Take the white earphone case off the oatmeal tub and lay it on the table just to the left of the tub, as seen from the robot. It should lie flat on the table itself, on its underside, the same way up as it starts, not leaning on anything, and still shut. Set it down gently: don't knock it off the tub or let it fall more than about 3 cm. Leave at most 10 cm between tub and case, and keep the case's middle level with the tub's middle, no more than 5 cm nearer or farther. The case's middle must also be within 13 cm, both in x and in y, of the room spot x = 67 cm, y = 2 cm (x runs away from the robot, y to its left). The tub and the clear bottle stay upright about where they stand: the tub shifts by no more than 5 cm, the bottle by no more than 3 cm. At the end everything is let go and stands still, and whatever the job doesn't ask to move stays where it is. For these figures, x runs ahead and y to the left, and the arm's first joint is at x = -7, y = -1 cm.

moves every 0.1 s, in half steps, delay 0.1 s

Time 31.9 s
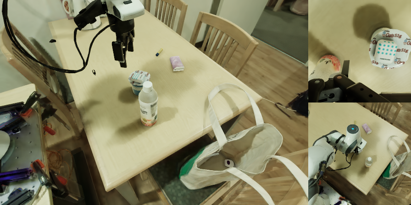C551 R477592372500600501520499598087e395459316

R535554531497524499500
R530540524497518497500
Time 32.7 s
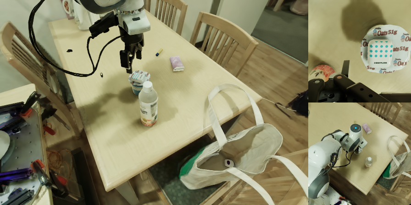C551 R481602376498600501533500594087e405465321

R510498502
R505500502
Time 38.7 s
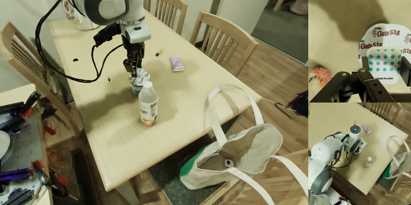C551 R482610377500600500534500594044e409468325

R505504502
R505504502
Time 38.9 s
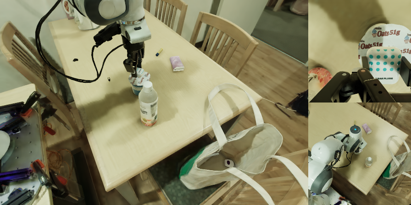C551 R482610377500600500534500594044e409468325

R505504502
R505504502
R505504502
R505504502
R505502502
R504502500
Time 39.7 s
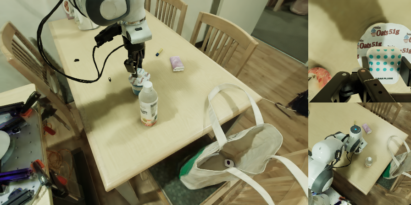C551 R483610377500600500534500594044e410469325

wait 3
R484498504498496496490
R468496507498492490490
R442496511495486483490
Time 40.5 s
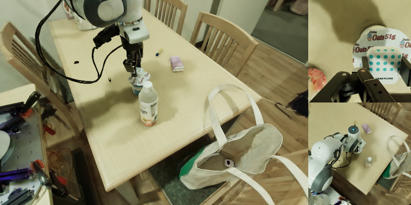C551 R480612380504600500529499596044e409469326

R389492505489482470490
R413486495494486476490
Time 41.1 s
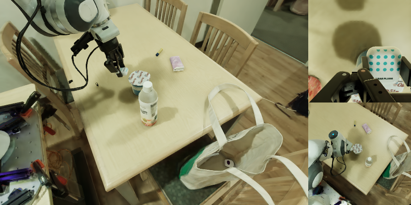C551 R464616384524597496514501599044e400466331

R472560495499488481490
R494568496498494490490
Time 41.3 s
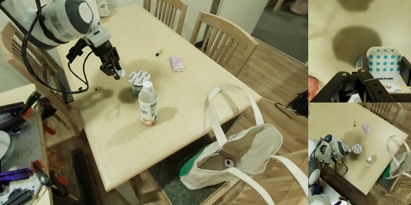C551 R461620383531595497510500600044e398468335

R513572499
R530566500
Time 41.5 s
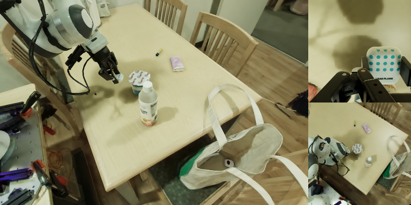C551 R459625383533594497508501600044e398471341

R538564497
R538550497
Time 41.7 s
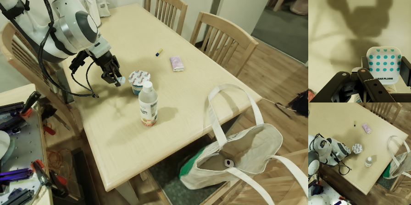C551 R461630383533594497508501600044e399474345

R536536498
R530518498
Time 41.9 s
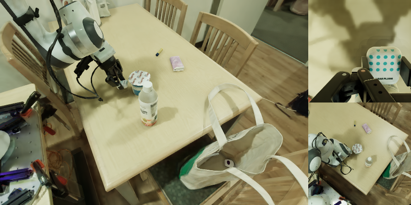C551 R464634382533594497508501600044e401478348

R525506498
R523500497
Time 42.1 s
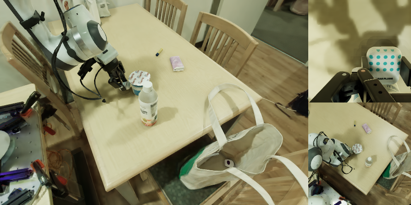C551 R466636383534594496508501600044e402480350

R520496496
R517498495
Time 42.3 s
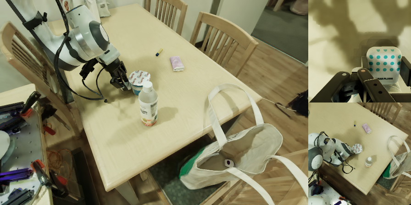C551 R468636383534594496508501600044e403481350

R517500495
R517500495
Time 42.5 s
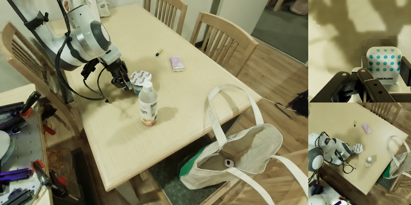C551 R470635383534594497509500600044e404481350

R518502497
R520502496
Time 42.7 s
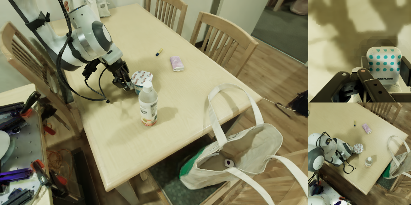C551 R471635382534594497509500600044e405481349

R520502496
R513502495
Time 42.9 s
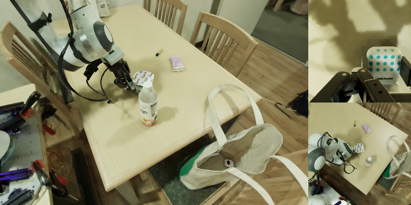C551 R473635382534594497508500600044e406481349

R507502495
hold
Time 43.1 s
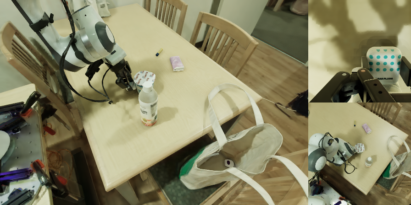C551 R474635382534594497508500600044e407482348

hold
hold
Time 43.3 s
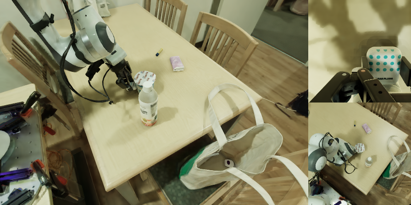C551 R474636382534594497508500600044e407482348

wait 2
R490498508500512506490
R481496521500522511490
R476492536502534516490
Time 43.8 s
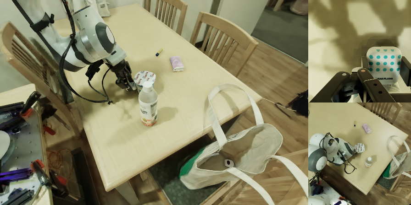C551 R473636383533594496511500599044e408482348

R478482546503540518490
R482480551506542519490
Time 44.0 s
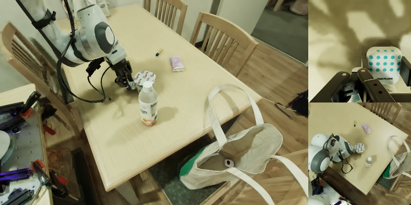C551 R472637386528596494520500598044e410482346

R491478551506544519490
R506478550505544517490
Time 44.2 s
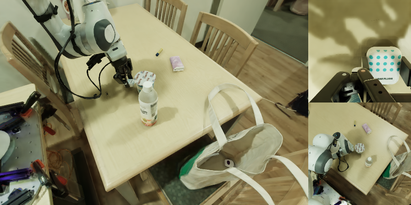C551 R470637391522597493531499595044e412482344

R516482550505544517490
R525488548508544518490
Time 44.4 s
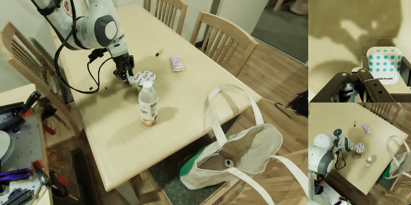C551 R470635394517598493542499591044e414482342

R532498550510544518490
R539508547510544518490
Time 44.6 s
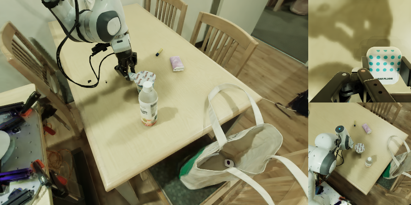C551 R472633398511599494552499585044e416483341

R542512543511544517490
R544514538509538516490
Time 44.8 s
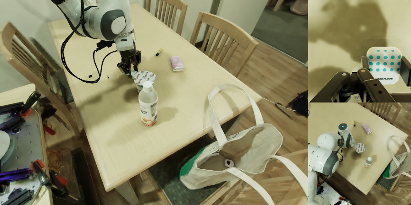C551 R475633401507600496561499579044e419485341

R540514533507530512490
R533512527504522509490
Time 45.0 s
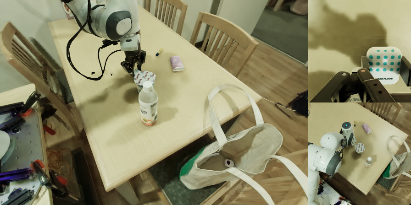C551 R479634404503600499568499573044e421488341

R527512523502514506490
R519510520500508504490
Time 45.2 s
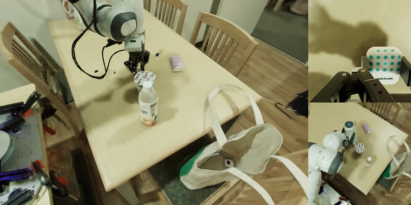C551 R482635405501600500571499570044e423490341

R516508517499506503490
R510506513
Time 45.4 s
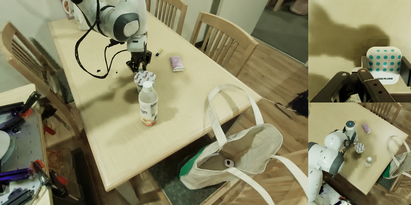C551 R484636406501600500572499569044e424492341

R504510509
R500514506
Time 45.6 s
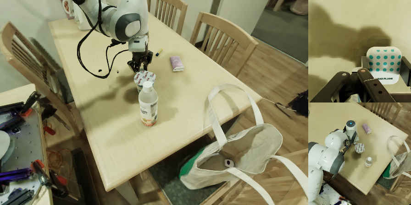C551 R485636407501600501573499569044e425493341

R497512503
R497510503
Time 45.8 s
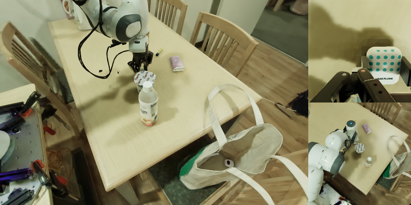C551 R485637407501600501573499569044e425494342

R497508503
R498504505
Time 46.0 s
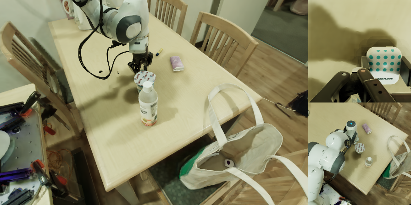C551 R485638407500600500573499569044e426494342

R500502504
R500502504
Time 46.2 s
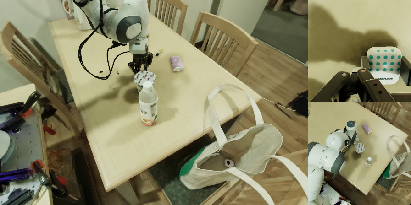C551 R485638407500600500573500569044e426495342

R498502505
R497502503
R497502503
R497502503
R497502503
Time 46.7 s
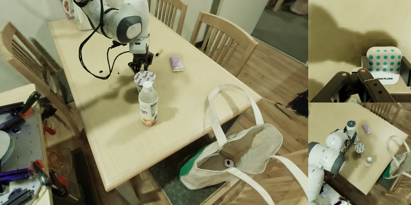C551 R485638407500600500573500568044e426495342

R496502502
hold
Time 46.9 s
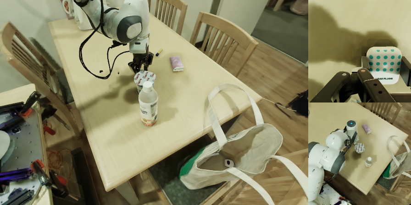C551 R485638407500600500573500568044e426495342

hold
hold
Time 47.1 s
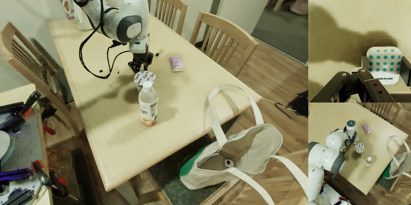C551 R484638408500600500574500568044e426495342

hold
hold
R499500498500500500522
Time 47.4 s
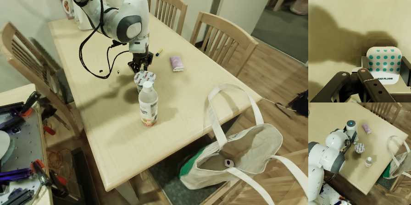C551 R484638408500600500574500568044e426495342

R499498498500500500522
R499492498500500500522
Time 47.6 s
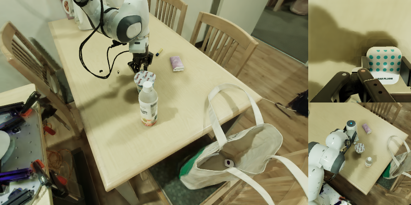C551 R484638408500600500574500568046e426495342

R499486498500500500517
R501462497500500500526
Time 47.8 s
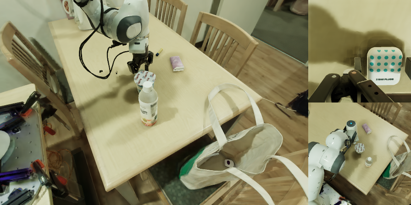C551 R484639408500600500574500568063e426495342

R501438497500500500522
R503400497500500500522
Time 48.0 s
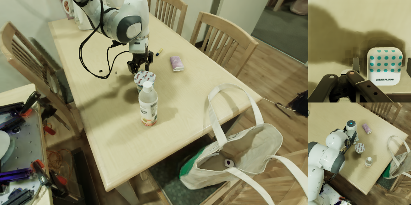C551 R484638408499600500574501567072e426495342

R501364497500498500509
R496344495
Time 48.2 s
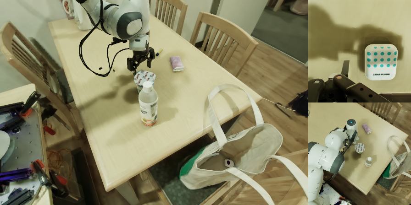C551 R485634408499600500575501567087e424493342

R492336490
R488358486
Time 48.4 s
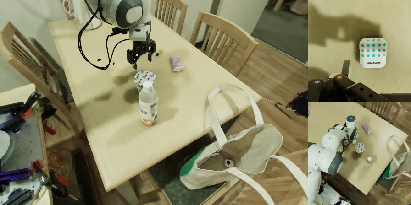C551 R486624410499600500575501566087e422488340

R485382480
R484424478
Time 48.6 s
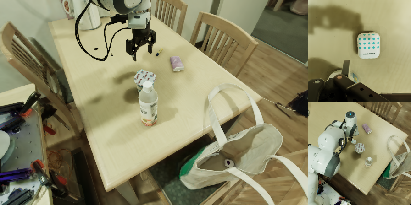C551 R486614410500600499575501566087e419483338

R486456478
R487478479
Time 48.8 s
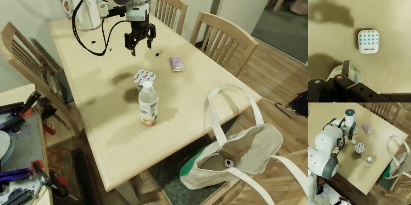C551 R486608410500600499575501566087e417480336

R490486480
R494486485
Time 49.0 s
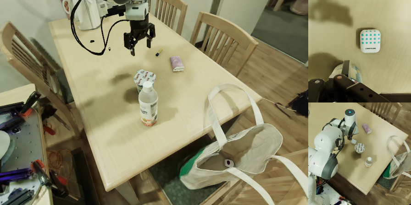C551 R485608409499600499575501567087e416479336

R496484491
R499486498
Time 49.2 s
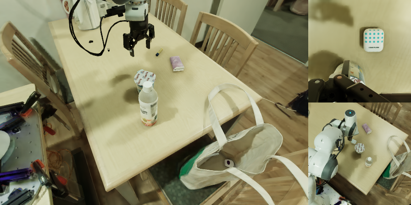C551 R484608408499600499574502567087e416478335

R501492502
R502498504
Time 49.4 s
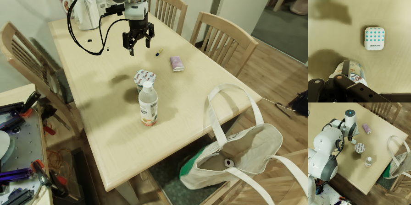C551 R484606407499600499573501568087e415477334

R502504504
R504506505
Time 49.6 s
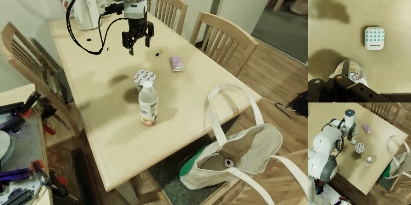C551 R484605407499600500573501568087e415477334

R504504505
R504504505
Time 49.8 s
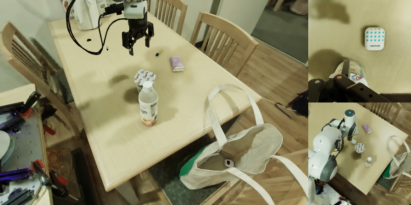C551 R484606407499600500573501568087e415477334

R503504503
R503504503
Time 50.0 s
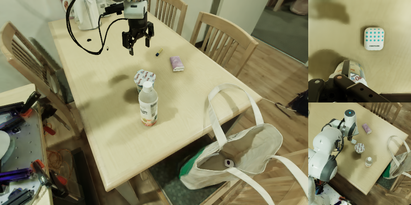C551 R484606407499600500573501568087e415477334

R503504503
R503504503
R503504503
R503504503
R503504503
R503504503
R503504503
R503502503
R503500503
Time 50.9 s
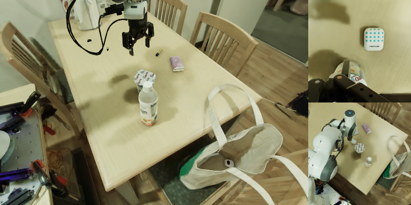C551 R484606407499600500573501568087e415477334

R503500503
hold
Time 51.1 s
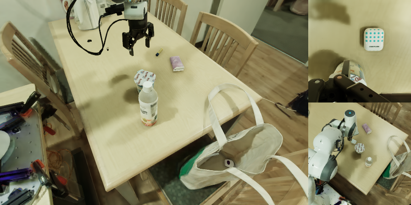C551 R484606407499600500573500568087e415477334

hold
hold
